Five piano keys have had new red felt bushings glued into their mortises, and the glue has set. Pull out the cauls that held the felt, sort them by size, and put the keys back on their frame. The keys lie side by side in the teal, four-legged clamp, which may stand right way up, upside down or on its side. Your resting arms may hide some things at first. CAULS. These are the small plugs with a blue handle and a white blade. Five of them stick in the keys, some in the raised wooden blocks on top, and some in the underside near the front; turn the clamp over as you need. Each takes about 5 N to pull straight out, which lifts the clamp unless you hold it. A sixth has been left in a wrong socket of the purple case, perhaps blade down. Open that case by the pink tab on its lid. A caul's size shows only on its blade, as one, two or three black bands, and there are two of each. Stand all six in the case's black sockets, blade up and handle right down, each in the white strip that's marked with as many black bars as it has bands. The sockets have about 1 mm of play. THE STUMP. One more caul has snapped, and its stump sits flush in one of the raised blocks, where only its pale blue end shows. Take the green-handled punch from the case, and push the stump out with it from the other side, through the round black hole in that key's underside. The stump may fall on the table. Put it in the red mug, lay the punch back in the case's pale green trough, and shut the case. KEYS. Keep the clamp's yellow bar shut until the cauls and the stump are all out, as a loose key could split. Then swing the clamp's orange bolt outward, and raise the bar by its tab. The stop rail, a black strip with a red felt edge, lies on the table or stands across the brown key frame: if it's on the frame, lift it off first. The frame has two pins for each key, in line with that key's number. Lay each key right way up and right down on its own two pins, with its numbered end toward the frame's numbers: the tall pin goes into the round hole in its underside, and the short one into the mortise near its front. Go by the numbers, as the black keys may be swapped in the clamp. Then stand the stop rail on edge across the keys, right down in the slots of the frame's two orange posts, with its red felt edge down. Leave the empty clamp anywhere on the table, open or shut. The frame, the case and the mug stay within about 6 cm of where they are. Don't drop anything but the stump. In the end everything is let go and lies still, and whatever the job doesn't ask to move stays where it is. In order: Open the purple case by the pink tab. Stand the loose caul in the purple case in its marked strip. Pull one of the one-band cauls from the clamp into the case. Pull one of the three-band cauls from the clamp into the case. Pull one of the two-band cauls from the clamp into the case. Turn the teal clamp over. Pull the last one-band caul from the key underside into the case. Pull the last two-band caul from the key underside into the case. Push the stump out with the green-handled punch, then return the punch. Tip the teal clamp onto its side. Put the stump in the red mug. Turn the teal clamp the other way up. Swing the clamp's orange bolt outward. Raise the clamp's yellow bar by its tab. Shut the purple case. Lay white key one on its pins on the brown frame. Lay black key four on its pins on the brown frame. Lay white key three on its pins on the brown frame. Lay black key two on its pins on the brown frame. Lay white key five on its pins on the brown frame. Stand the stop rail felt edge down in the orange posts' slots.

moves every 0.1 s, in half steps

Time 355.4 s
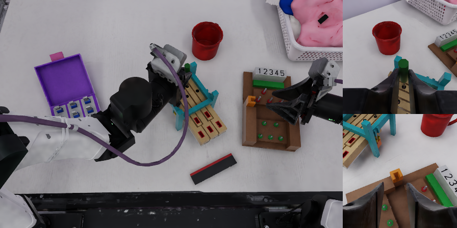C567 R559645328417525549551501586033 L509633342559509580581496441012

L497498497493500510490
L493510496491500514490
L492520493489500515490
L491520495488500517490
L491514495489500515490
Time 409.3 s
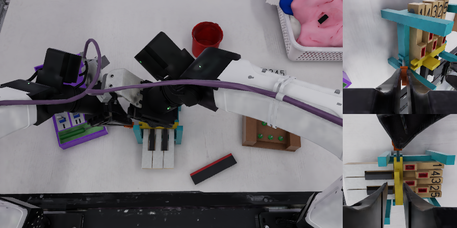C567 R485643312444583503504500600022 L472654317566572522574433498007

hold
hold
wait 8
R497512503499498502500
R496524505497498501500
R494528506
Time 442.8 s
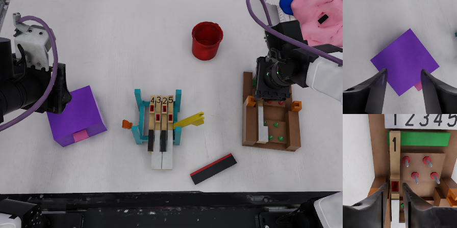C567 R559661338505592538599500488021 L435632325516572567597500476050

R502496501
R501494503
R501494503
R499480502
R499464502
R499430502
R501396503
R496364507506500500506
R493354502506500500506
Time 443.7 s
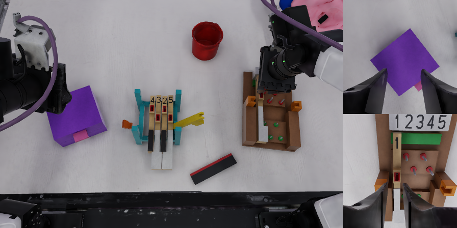C567 R559650340504592540599501488023 L435632325516572567597500476050

R463352484500498500505
R432354470494498498500
R389386459490496497500
R366426452489498495500
R359480448484502491500
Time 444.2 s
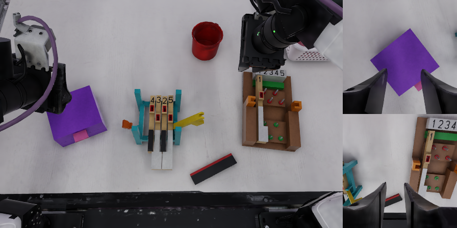C567 R537626338496590543600506496026 L435632325516572567597500476050

R359506450483506488500
R359502460491508489500
R358490470496508492500
R359494475500508494500
R361504475500508492500
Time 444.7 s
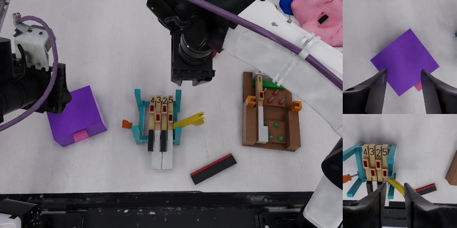C567 R503628330495593536600505500026 L435632325516572567597500476050

R390552478499508491500
R416594482499508489500
R455602488501508490500
R468590503506508494500
R482552511509506497500
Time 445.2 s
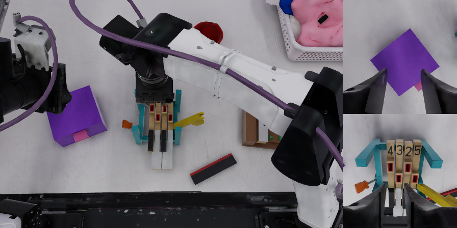C567 R488643325499595532600501499026 L435632325516572567597500476050

R487520515511504499500
R494502513509504497500
R503500511508504494500
R506500508506502494500
R506500506506502494500
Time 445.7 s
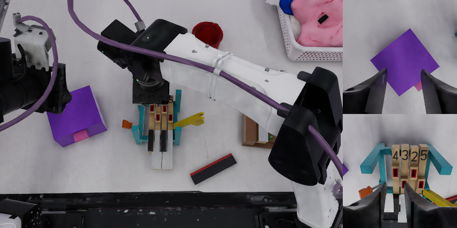C567 R486646327498594534600503497026 L435632325516572567597500476050

R505500506504500493500
R503500503504500495500
hold
R502494501
R502490501
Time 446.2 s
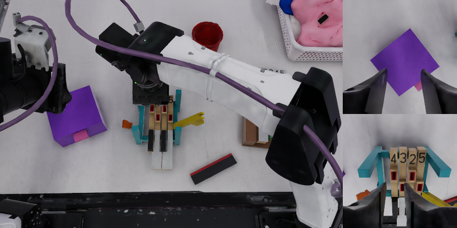C567 R486647327501593536600500497026 L435632325516572567597500476050

R500490500
R501492498
R501496498
hold
hold
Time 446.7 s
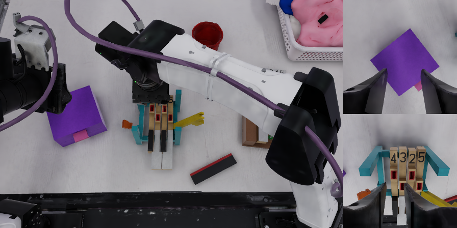C567 R486646327501593536600500497026 L435632325516572567597500476050

hold
R497514497
R495528496
R493538496
R493542496
R492534498
R494524500
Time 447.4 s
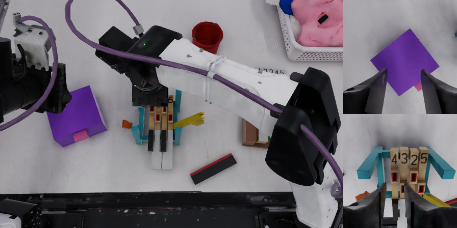C567 R486649327501593536600500498026 L435632325516572567597500476050

R496528501
R499536497
R499542497
R499542497
R498540499
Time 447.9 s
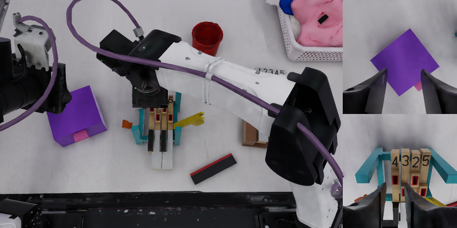C567 R486651327500593536600501498026 L435632325516572567597500476050

R498540499
R499538497
R499532497
R499528497
R501526498
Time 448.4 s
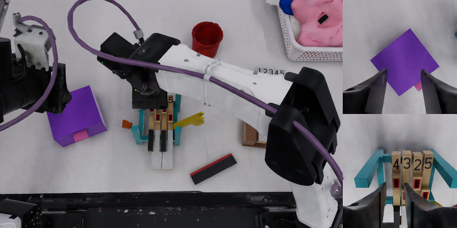C567 R485653327500593537600501497026 L435632325516572567597500476050

R501526496
R501526496
R501524496
R501514498
R498504499
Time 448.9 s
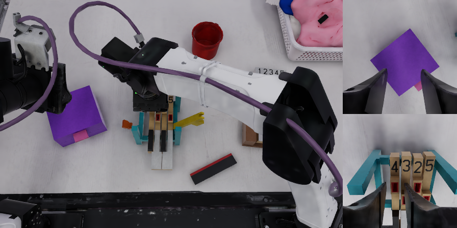C567 R486656327501593536600500497026 L435632325516572567597500476050

hold
hold
R498502499500500500474
R498502499500500500474
R496502499499498502483
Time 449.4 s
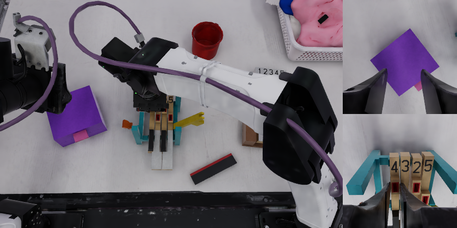C567 R486656327502593536600499497013 L435632325516572567597500476050

R496502499499498502488
R496502499499498502488
R496502499499498502488
R496492499
R496482499
R496460499
R496438499
R496406499
R498380499
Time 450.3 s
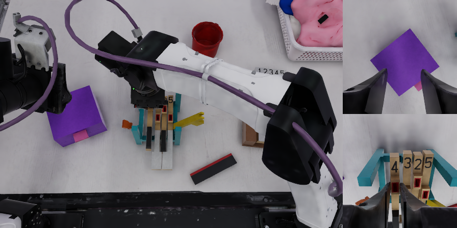C567 R484650328500593537600501498013 L435632325516572567597500476050

R506370495
R516376488495500494490
R539394483492500491490
R558408476491500489490
R596430473490500486490
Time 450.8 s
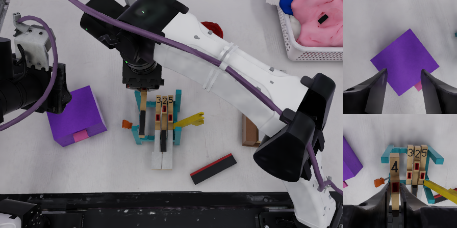C567 R483631329498592539600503498013 L435632325516572567597500476050

R620440479491500489490
R655434486495500494490
R683416496
R689416519506502508490
R682430536510502509490
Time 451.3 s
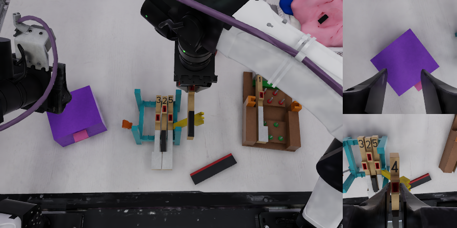C567 R509627326505594533600497495013 L435632325516572567597500476050

R672466545508500507490
R667494548505498504490
R662510546505496504490
R657512547507496504490
R655512548511494505490
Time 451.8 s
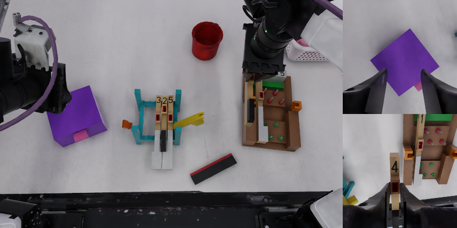C567 R547631336507595531599497486013 L435632325516572567597500476050

R652512551513494506490
R634520548513492506490
R616530545513490504490
R571546533513488504490
R538562525511488504490
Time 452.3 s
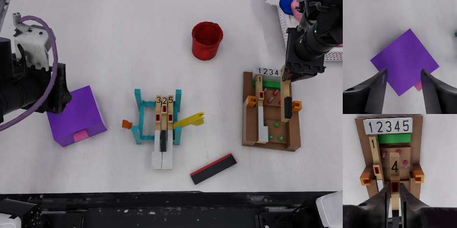C567 R571643341507595531599498483013 L435632325516572567597500476050

R514564521511488504490
R506560521511492504490
R505532525512494502490
R507506523512498502490
R507486523510498501490
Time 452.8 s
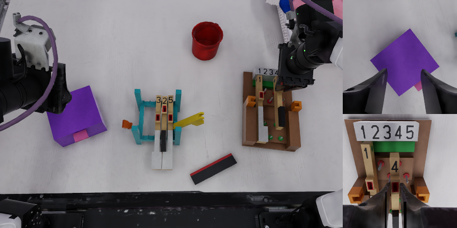C567 R571654342505594533599500487013 L435632325516572567597500476050

R507482517508498502490
R509484511
R508484507
R508484507
R504484508
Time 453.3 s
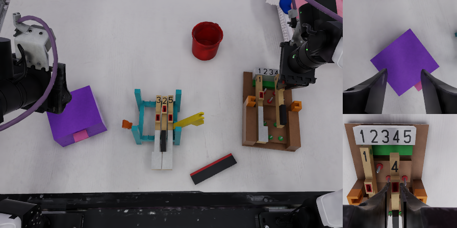C567 R572654343504594534599500487013 L435632325516572567597500476050

R502484507
R500486506
R501488504
R500492500
R501494498
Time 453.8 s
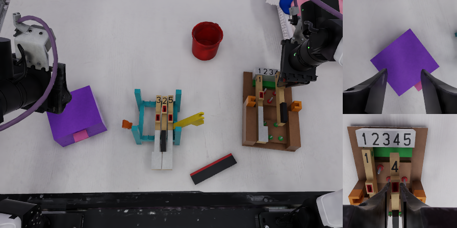C567 R572653344504593536599501488013 L435632325516572567597500476050

R501494498
R501494498
R500496500
hold
hold
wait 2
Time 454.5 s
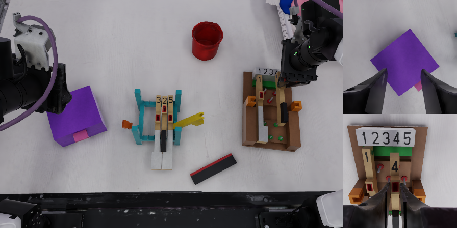C567 R572652344504594535599501488013 L435632325516572567597500476050

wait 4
R500506500499500497490
R502512501497502495490
R501516503496502492490
R501516503497502495490
R501516503497502495490
R502516501
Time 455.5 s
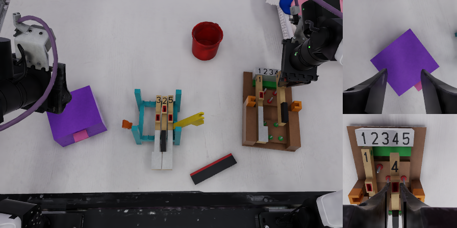C567 R572652344504593536599500488013 L435632325516572567597500476050

R499516502
R499516502
R501516503
R501516503
R499516502
R497512501
R496508501
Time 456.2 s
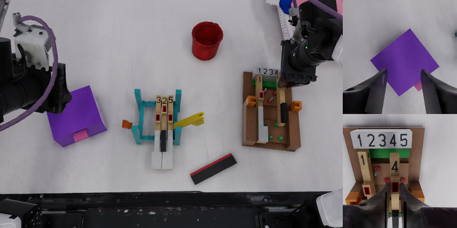C567 R573654344507594535599498486013 L435632325516572567597500476050

R498502499
hold
R501502496
R499502496
R499502496
R499502496
R499502496
R501502496
R499502496
R499502496
R499510497496498499490
R499516497
R499520497494498500490
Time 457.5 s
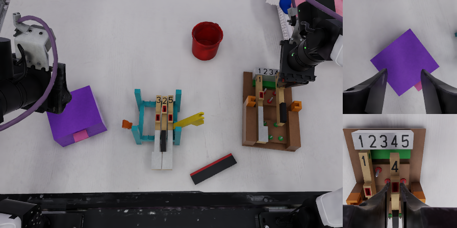C567 R572654344507594534599498487013 L435632325516572567597500476050

R501522498494498500490
R500522500
R499518502
R500518500
R501520498502498501490
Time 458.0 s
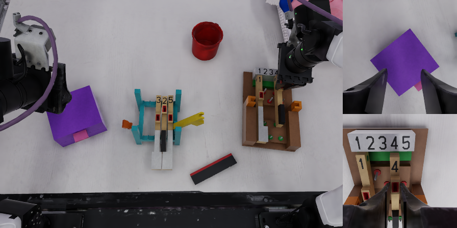C567 R572657344507594533599498487013 L435632325516572567597500476050

R501522498
R500520500
R499512502
R499508502
R500506500
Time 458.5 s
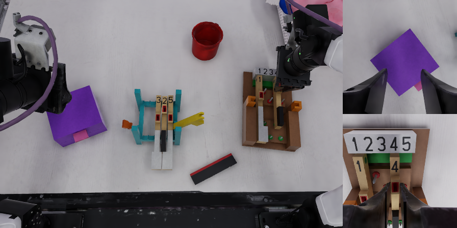C567 R572659344507594533599498487013 L435632325516572567597500476050

R500506500
R499506502
R499506502
hold
hold
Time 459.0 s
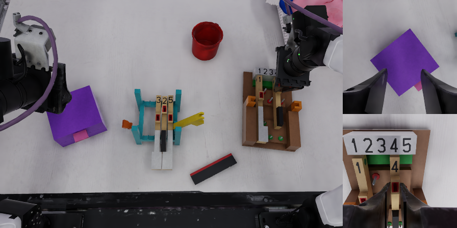C567 R572660344507594533599497487013 L435632325516572567597500476050

hold
hold
R498500499500500500514
R498500499500500500514
R500500500500500500513
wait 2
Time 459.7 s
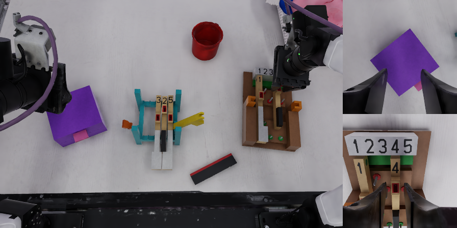C567 R572660345506594534599498487025 L435632325516572567597500476050

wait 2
R501486496
R501470496
R501436496
R500400500
R496368507
R492354504506500500500
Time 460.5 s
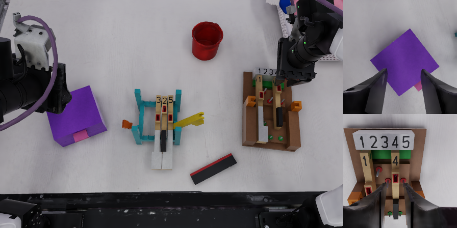C567 R572651346506594532599498488025 L435632325516572567597500476050

R462344482
R430340463502498501500
R385372445
R363408430500500500500
R355448421498504499500
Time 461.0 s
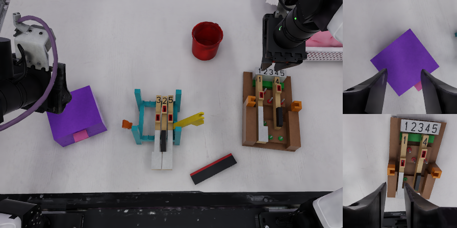C567 R552631341502594534600500496025 L435632325516572567597500476050

R355464428501506498500
R357466441504510499500
R356468453508512500500
R354478457506514500500
R354486457505514497500
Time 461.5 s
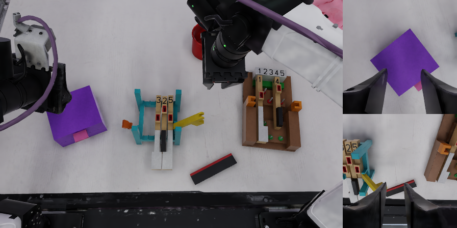C567 R519629328498594533600501502025 L435632325516572567597500476050

R356496457505514497500
R360502458507514498500
R389546465505514497500
R413582475507512498500
R449590488507512498500
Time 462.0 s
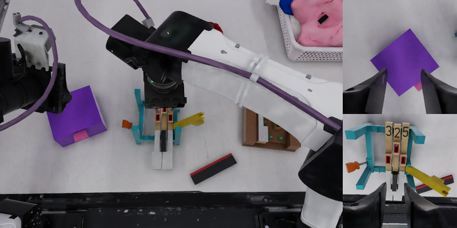C567 R493638318499595532600500503025 L435632325516572567597500476050

R462584501509512499500
R473546513512510502500
R481516515511508504500
R491496514512508502500
R498490512510506501500
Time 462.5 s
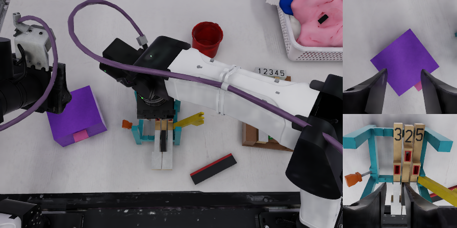C567 R489647318499595532600501500025 L435632325516572567597500476050

R503490509509506499500
R504492508509504499500
R505492506507504498500
R503492503
R504492501
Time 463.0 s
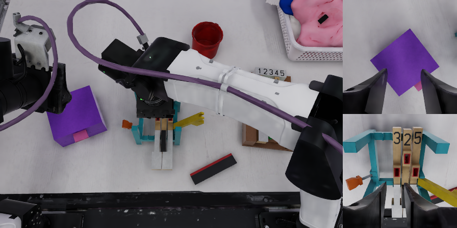C567 R489647319501593536600500498025 L435632325516572567597500476050

R502492501
R503494499
R501494498
R501494498
R501494498
R501494498
R501494498
R501494498
R501494498
R501510498
R501522498
R501532498
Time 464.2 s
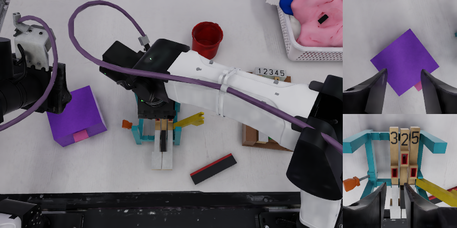C567 R490648319502593536600499498025 L435632325516572567597500476050

R496528501
R490524505
R487520507
R490524505
R492520506
